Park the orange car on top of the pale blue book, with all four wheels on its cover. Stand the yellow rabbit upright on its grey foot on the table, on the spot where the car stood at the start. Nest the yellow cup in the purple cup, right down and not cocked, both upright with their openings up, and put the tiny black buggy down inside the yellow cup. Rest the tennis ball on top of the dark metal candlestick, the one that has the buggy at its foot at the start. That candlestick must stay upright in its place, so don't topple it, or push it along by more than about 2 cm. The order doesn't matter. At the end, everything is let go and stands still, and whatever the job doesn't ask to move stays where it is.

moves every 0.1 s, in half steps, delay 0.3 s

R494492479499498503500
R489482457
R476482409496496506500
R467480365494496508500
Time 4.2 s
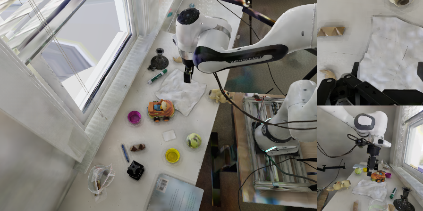C562 R535702394516598507474511404087e633605347

R461482331493496511500
R463486314493496511500
R466492310493496511500
R469496312494498513500
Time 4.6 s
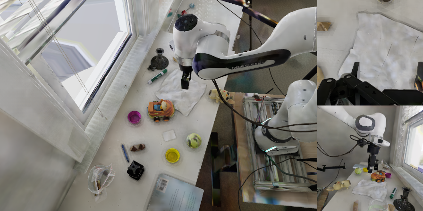C562 R531701383514599506477510403087e633604346

R466498317494498513500
R465500319494498513500
R463502320491498512500
R459504319491498512500
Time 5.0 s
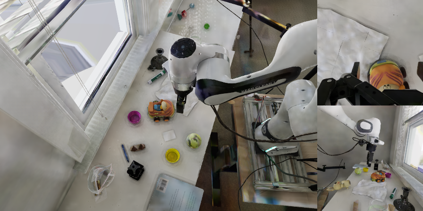C562 R522699351508600505480506402087e634604343

R456520331493498509500
R453532340492498507500
R461546380493500505500
R470554415494502500500
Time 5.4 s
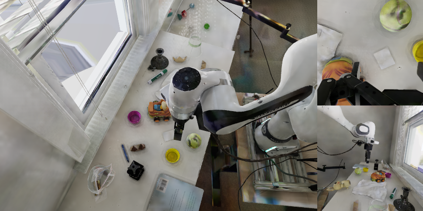C562 R518700325502600503483503401087e631605340

R477540455
R484522478
R489506487
R492496490
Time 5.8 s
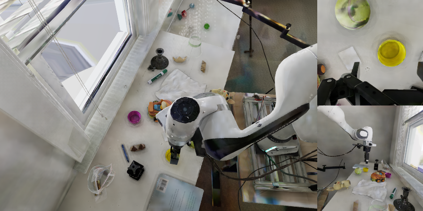C562 R514707310500600501484502401087e626605338

R495494491
R497496492
R500500494
R501502496
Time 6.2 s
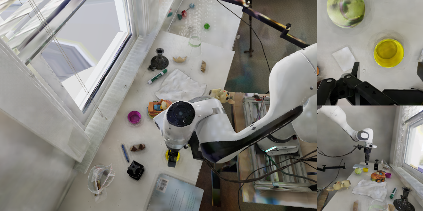C562 R513708309500600501484501401087e623606338

R501502497
hold
hold
hold
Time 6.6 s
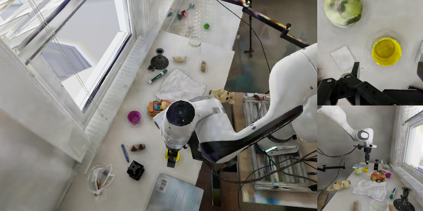C562 R512707308500600500483500401087e623606338

hold
R501522497
R504544492
R504566492
R506580494
R508572497
R507558502
R508534506
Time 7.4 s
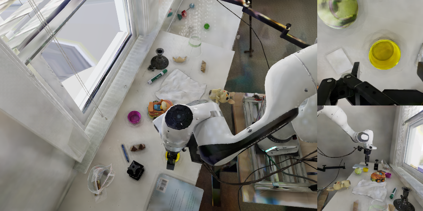C562 R512714306501600499483499401087e620606338

R506516506
R507506508
R507502508
R507502508503498503460
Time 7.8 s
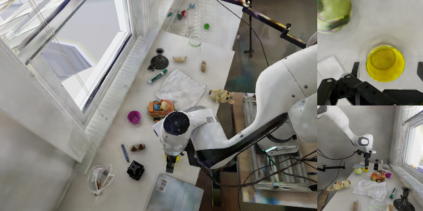C562 R512721306502600498482499402087e617607338

R507502508503498503460
R509502507503498503460
R509500507505498502460
R507496508505498502460
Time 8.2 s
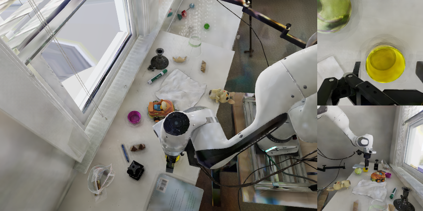C562 R512721306501600498482499402079e617607338

R506494506503500503460
R504496505503500501460
R501496504500500500460
hold
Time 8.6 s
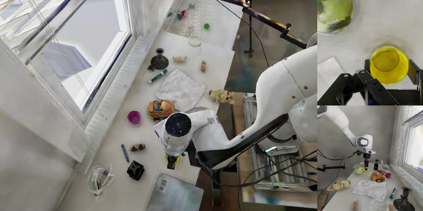C562 R513722306501600500483500401058e617607337

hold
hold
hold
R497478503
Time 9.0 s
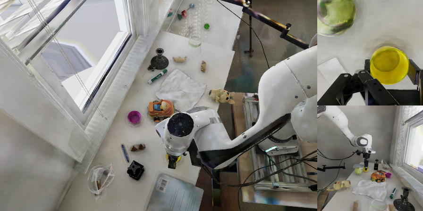C562 R513721307500600500483500401058e619607338

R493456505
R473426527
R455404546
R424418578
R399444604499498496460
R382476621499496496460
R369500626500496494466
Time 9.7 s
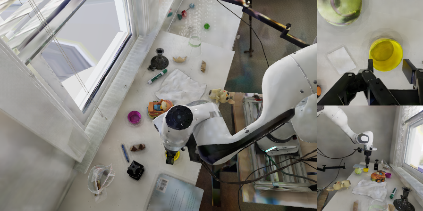C562 R508710312498600501482500402041e619607339

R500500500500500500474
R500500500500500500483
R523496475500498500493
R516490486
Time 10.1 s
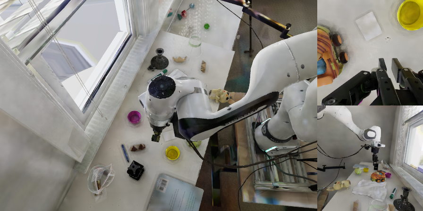C562 R496705328497600500480500402011e615608341

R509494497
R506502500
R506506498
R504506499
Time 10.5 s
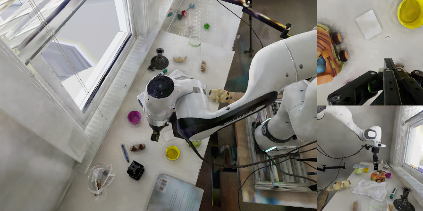C562 R497704326496600501481500402000e615608341

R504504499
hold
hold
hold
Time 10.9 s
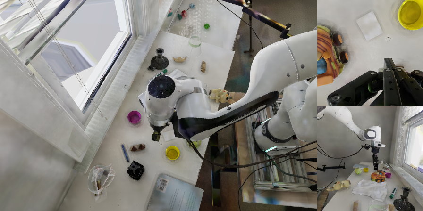C562 R498705326497600501481500402000e615608341

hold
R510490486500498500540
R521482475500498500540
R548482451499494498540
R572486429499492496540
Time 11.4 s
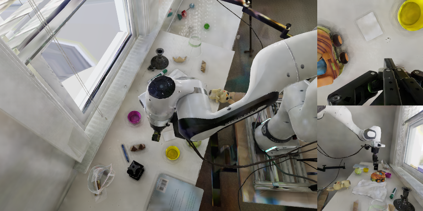C562 R498705326497600501481500402001e616608341

R587504418500492494540
R594518413499492492540
R576532434497496492540
R555540457496498495540
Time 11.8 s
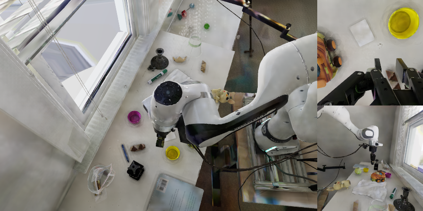C562 R504703318497600501485501401038e620606339

R529530479495500498531
R512518492496502499522
R504506492496502499514
R499498492496502499505
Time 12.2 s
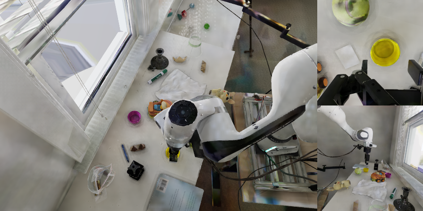C562 R514708310500600502487502401073e625606338

R499496492
R499496492
R497496492
R498498494
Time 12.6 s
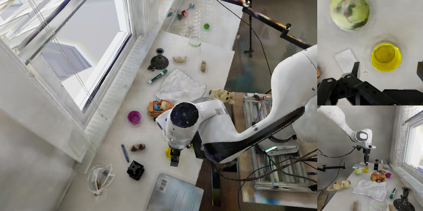C562 R514710310500600502487502401087e625605338

R499498496
hold
hold
hold
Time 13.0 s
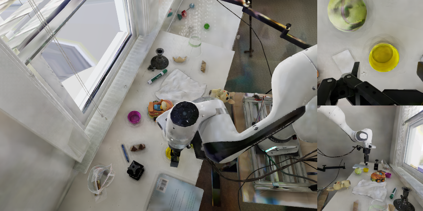C562 R515709309500600500486500401087e625605338

hold
R492520503
R488538502
R486558503
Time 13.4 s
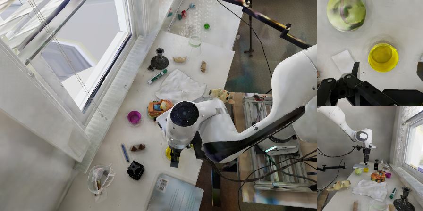C562 R514709309500600500486500401087e625606338

R489574504
R491570503
R493560505
R495540504
R496524506
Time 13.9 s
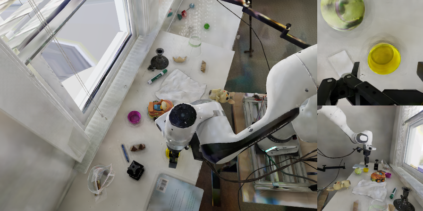C562 R513716309500600499485499401087e622606338

R498514505
R498512505
R498512505502496499460
R498512505502496499460
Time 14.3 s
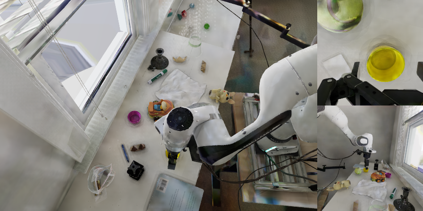C562 R513720309500600499485499401087e619607338

R498512505502496499460
R498510505502498499460
R498506507503498501460
R498504507503498501460
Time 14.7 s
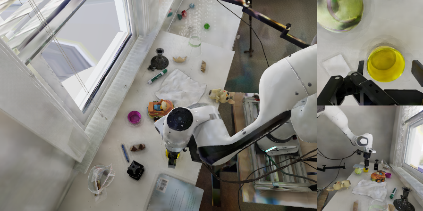C562 R513720309500600499486499401069e619607338

R499504504503500501460
R501504504502500499460
R501504504
R501504504
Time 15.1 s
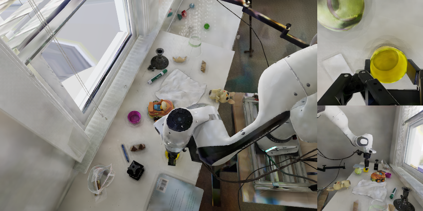C562 R512721309500600499487499401057e619607338

R501504502
R501504502
R501504502
R501504502
R503504501
R503504501
R503504501
R499482504
R498460507
R477430525
R459398540
R424398566
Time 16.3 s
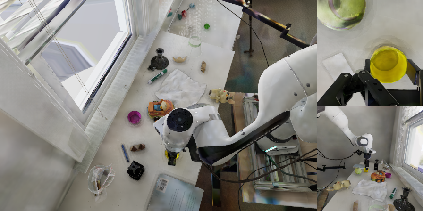C562 R512721310500600500487500401057e619607338

R398412588
R380440603
R368466607
R363482604
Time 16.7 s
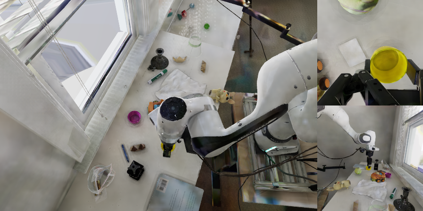C562 R505710319499600501485501401057e616608340

R359484599497496497490
R371482585497496497490
R383478572
R409474548
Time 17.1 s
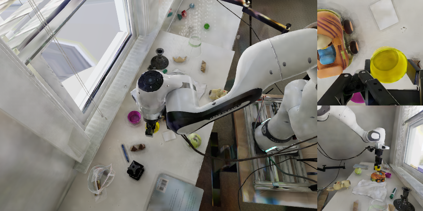C562 R488709338499600501484501401057e605612343

R431472527
R455470505
R474468492
R485466486
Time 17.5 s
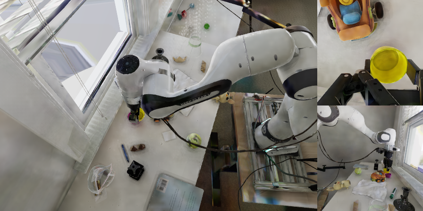C562 R474711350500600501484501401057e593618346

R491466486
R495466485
R495468485
R495474485
